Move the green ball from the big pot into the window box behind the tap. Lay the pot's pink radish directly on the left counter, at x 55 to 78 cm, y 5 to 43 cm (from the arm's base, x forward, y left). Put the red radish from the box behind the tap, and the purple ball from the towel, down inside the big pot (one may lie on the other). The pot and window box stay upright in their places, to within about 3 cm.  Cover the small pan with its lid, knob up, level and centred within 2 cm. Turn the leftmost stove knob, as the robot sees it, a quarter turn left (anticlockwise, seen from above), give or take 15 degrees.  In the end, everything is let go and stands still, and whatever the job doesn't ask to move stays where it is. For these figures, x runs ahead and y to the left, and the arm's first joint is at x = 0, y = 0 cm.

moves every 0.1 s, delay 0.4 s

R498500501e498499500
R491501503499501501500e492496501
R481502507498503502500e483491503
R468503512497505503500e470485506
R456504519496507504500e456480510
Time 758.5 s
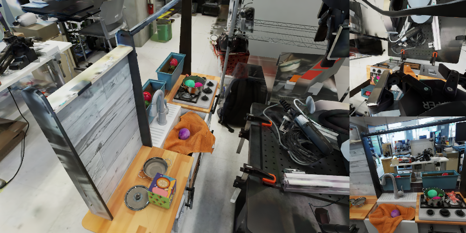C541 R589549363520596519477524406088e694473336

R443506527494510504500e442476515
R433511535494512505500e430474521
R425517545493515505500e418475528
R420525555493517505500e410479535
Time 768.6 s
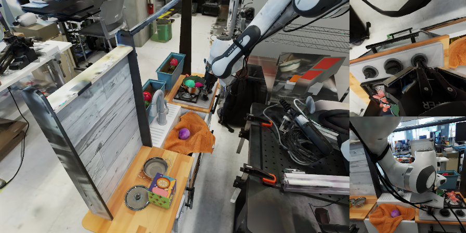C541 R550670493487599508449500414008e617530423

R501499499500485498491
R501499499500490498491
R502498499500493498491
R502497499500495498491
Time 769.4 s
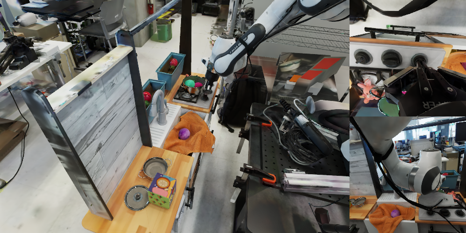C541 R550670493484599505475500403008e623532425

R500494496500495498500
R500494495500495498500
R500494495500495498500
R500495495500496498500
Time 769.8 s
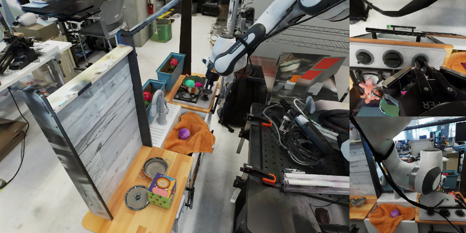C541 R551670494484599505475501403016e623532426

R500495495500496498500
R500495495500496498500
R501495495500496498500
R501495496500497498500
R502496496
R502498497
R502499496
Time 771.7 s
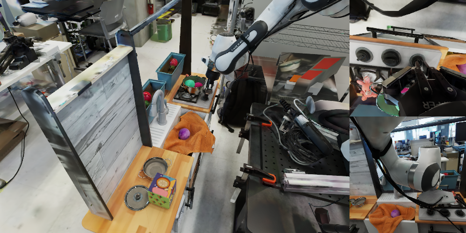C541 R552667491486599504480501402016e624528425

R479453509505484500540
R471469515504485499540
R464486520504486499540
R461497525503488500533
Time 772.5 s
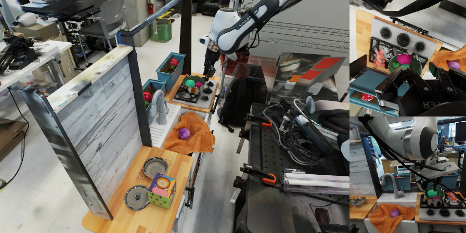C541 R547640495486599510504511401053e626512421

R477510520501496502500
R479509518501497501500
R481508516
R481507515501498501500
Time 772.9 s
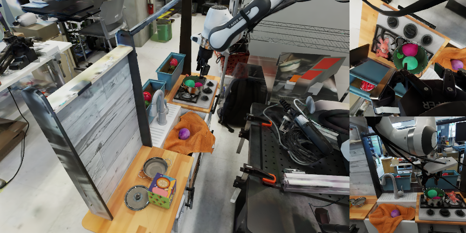C541 R539640499486598511513513402072e622517421

R482507514
R483507514501497501500
R485508513
R488508511
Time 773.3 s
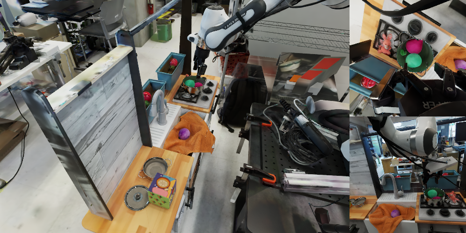C541 R535640502486598512516514402072e620522422

R490508509
R492508508
R492507507
R493507507
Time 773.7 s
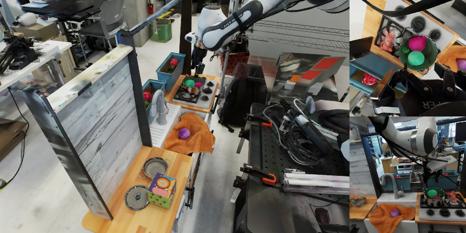C541 R533640504486598513518515403072e618524422

R493505507
R494502508
R496498507
R498496505
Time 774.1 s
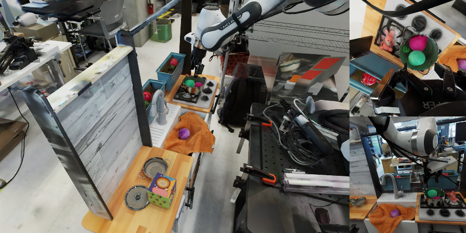C541 R532641504486598512519515403072e618526422

R499496502
R500497500
R500499499
R501499498
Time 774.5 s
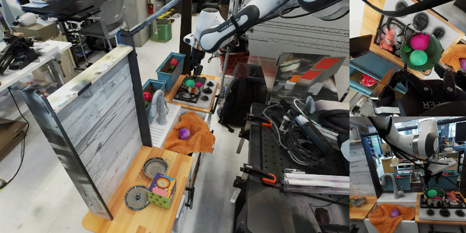C541 R530643506485598512518515403072e617530422

R501500498
R502500499
R502500499
R502500499
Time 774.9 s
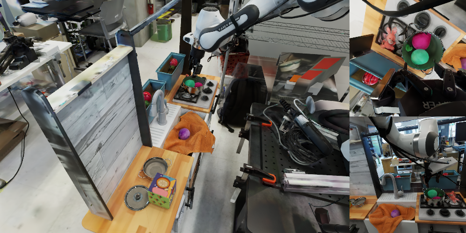C541 R530642506485598513518515403072e617530422

R502500499
R502500499
R502500499
R502500499
R502500499
R502499499
hold
R501499500
R501498500
R499508499497500503500
R498519498494500506500
R496526498493499508500
R493531499492500509500
R490530502495500508500
R487528505497501507500
R485526506498501505500
R484525507499501505500
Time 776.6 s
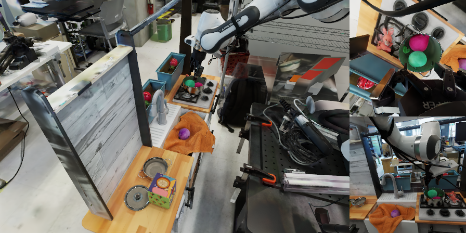C541 R532646505483598509519512403072e619532423

R485522508500501505500
R486520507500501504500
R487517507500501504500
R487514507500501504500
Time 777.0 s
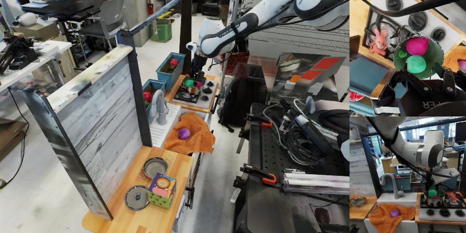C541 R532654504481598505519509402072e619539425

R488513507500501504500
R489513506500501503500
R489511505499501503500
R490509505499501503500
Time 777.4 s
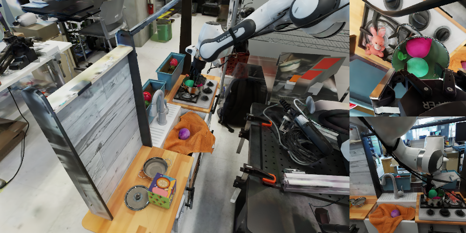C541 R531658505480598505519509402072e618543424

R491507504499501503500
R491505504499501503500
R492504503499501503460
R492504502499501503460
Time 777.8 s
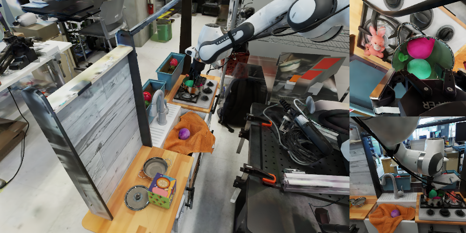C541 R530661506479598505519510402072e617547424

R493503503500501502460
R494500506500501502460
R497497507501501501460
R499497507501501501460
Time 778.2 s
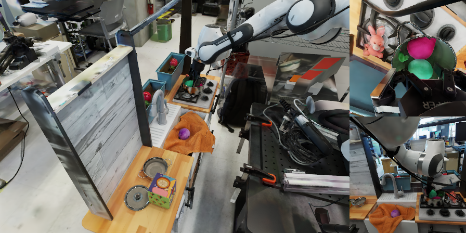C541 R530662505479598505519509402065e617548424

R500497504
R500498502
hold
hold
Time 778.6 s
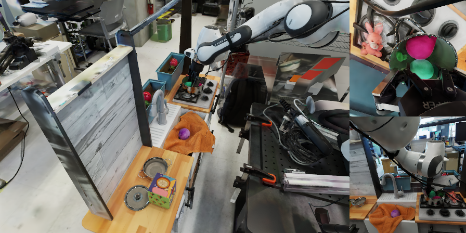C541 R528663506477597504519509402061e616551423

R500494499
R500490499
R501487499
R502483498
R503480497
R504478494
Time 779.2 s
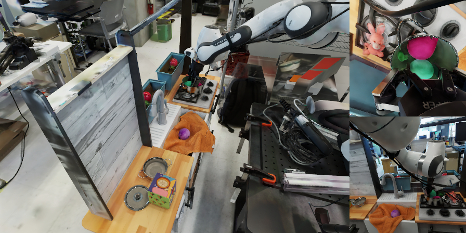C541 R528662507477597505518509402061e616551423

R506469492
R509460490
R511457488
R513457487
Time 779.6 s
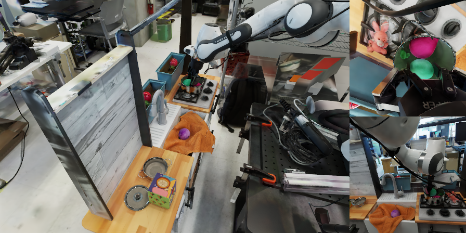C541 R527659508476597506518511402061e616549423

R513470486498502498490
R514483486498502498490
R513494486497502498490
R512499487498503498490
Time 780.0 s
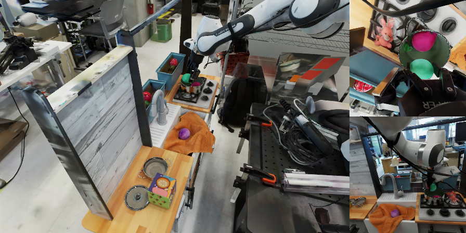C541 R526649508475597507520512403061e617542424

R510499489498503498490
R509498491498503498490
R508498491
R507502490
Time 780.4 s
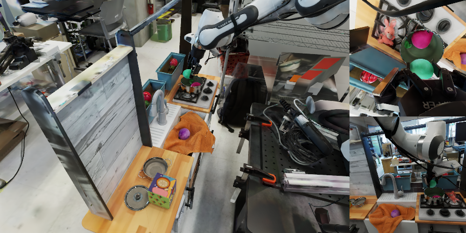C541 R527644507475597506520511403061e619535424

R505507488
R503509490
R501508494
R500505499
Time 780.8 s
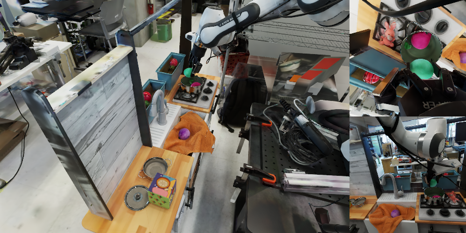C541 R529641507476597506517510402061e620533424

R499501503
R499500504
R499500504
R500500504
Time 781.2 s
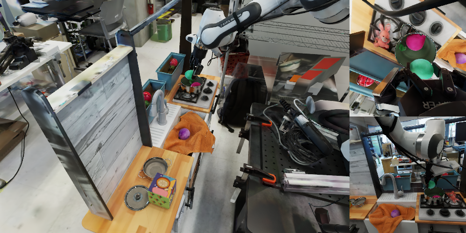C541 R530643504477597504518508402061e621531425

R499500503
R499500503
R499500502
R499500502
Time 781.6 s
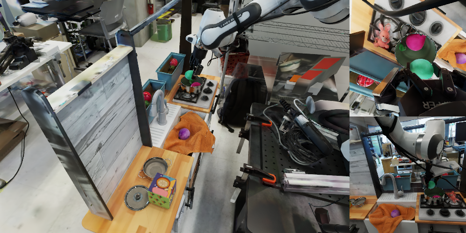C541 R530643504477597504518508402060e621531425

R499500502
hold
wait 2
R499502500
R499502500
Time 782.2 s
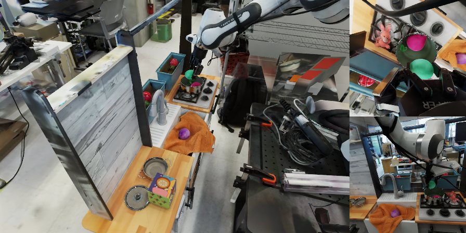C541 R530643505477597505518509402060e621532425

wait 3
R495493495503503502490
R489483490506507504490
R481471482511512507490
R479462472514515508490
R478461464509515507490
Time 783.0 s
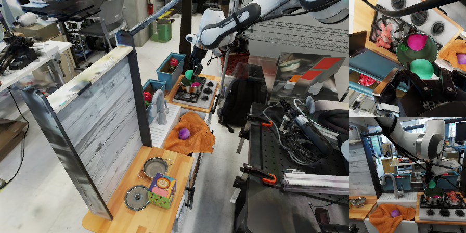C541 R529643505477597506517510402060e620531424

R481464459504514506490
R485469462500512506490
R485477464496511506490
R483484465493510507490
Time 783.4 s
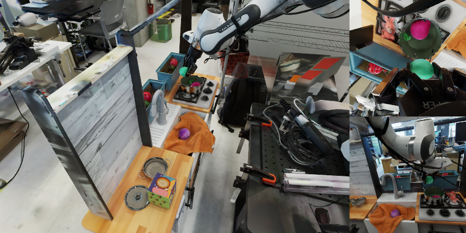C541 R520638504470594519506522403060e617526422

R479489464491509508490
R485492470493507507490
R481492469492507507490
R478492467491508508490
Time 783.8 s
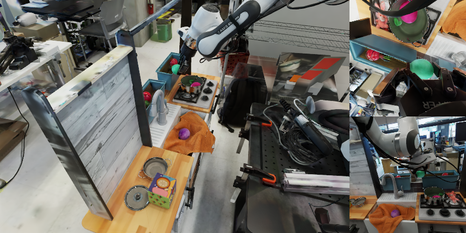C541 R510630494467591524494523403060e613518416

R472491464490508509490
R478493470492507507490
R476495470492507507490
R473496470491508508490
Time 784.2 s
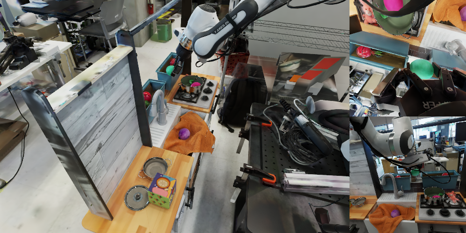C541 R503628487463590521486516402060e610517414

R468496468490508510490
R468502471490508508490
R470509476491507507490
R475518484493506503490
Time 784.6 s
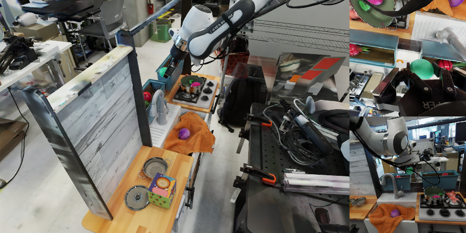C541 R494626478459589517479509403060e608517412

R480524490494504500490
R485529496495503498490
R490530500496502497490
R493524503496502497490
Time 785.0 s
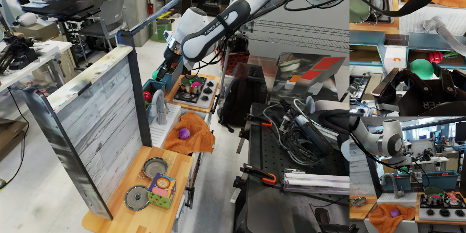C541 R486627470454588513473500404060e605520410

R495520503497502497490
R496516503497502498490
R497512502497502498490
R498511501497502499490
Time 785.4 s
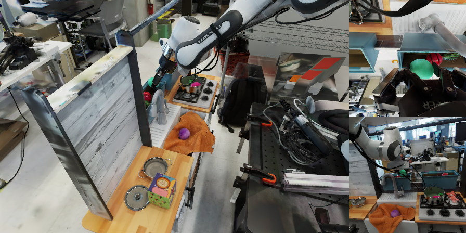C541 R481635467456589511472497404060e601528409

R499510501498502499490
R500509501
R501510501
R501510501
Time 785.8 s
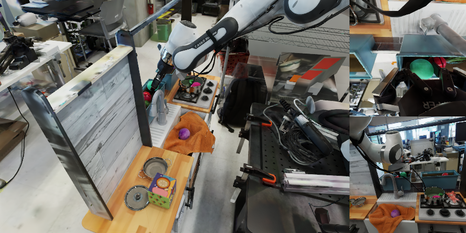C541 R480639468457590510471497404060e599533409

R501509501
R501507501
R501504500
R501502500
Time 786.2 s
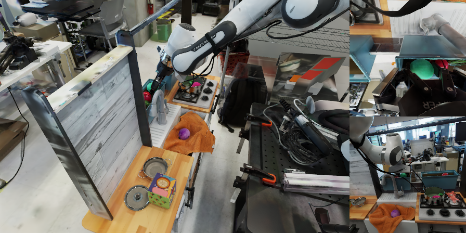C541 R480642468457590510471497404060e598535408

hold
R502501500498501499514
R503501500498501499510
R502501500498501499510
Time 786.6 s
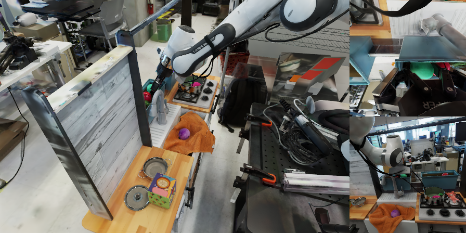C541 R479643468457590510471497404060e598537408

R502501500
hold
hold
hold
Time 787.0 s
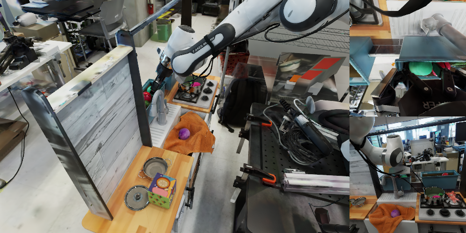C541 R479644468458590510470497405068e598537408

hold
hold
hold
hold
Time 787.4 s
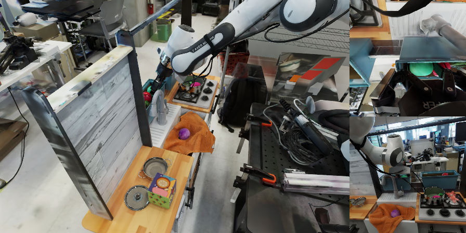C541 R480644468458590509469496405071e598537408

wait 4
R502486497501499502500
R504472495501499504500
R513456496504499504500
R525444496506499503500
R540452502509498498500
R552465507512497493500
R555478509513497491500
R555488511514497490500
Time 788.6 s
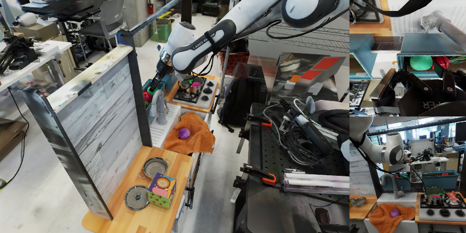C541 R479638469456589511470497405071e599533408

R554492511514497490500
R550494510513498490500
R548496512510497491492
R547499514507496492492
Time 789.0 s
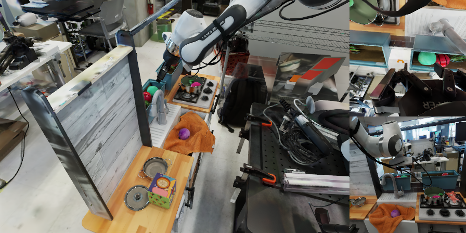C541 R489628474460590520474510404071e602519407

R546501516505495493495
R546506519501492494500
R545510520498490494500
R543513521495489494500
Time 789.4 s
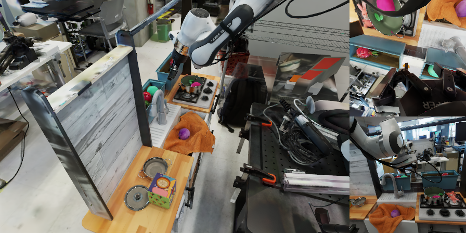C541 R502628481470591530479524405066e603513405

R530510512496491496500
R524513512495491496500
R521516514495491496500
R523519519494490496500
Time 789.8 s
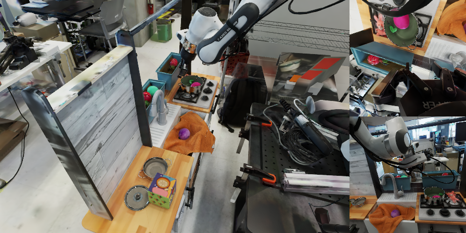C541 R514630489475592530486528405063e607512408

R516515516495492498500
R516515519495493498500
R515515518495493498500
R513514517495493498500
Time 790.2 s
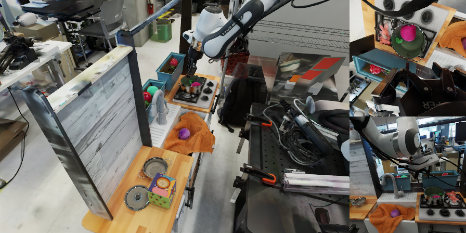C541 R525634495479595524496524403063e613514414

R511513516496493499500
R507510512496495500500
R505508510497496500500
R502506507497496500500
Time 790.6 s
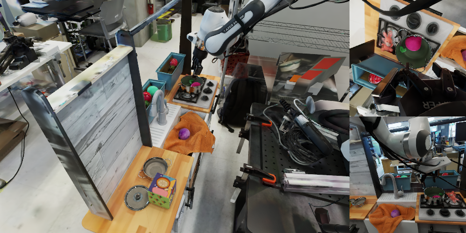C541 R533639502482597518504519402063e617519419

R501505506497497501500
R501504505497497501500
R501504505497497501500
R502504505497497501500
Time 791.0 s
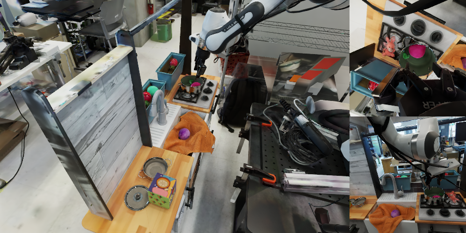C541 R537642506484598515509517402063e619523422

R502504505497498501500
R500503503498498502500
R498502502
R496501500
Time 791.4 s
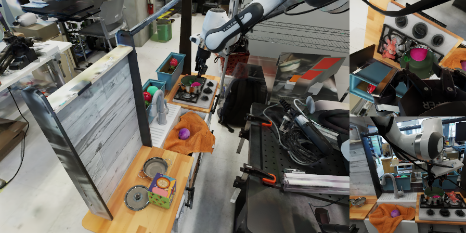C541 R539644508486598513512515402063e620526423

R496500499
R496499498
R496499498
R498499498
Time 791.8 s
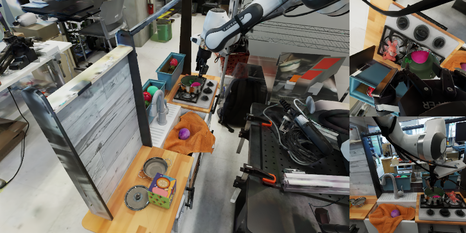C541 R540644510486598512513514402063e620527423

hold
hold
hold
hold
